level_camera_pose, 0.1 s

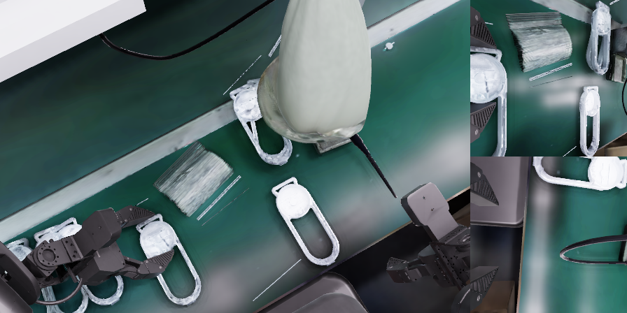R 309 1000 124, -9 98 18, 83 -2 55, 81. L -138 1037 156, 58 74 33, 49 1 -87, 71. Camera 1051, 0 96 28, 100 0 0
R577750281491598518583498555081 L466759289558574533549501413071

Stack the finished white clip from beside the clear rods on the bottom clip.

R577750281491598518583498555082 L466757289558574533549501413057
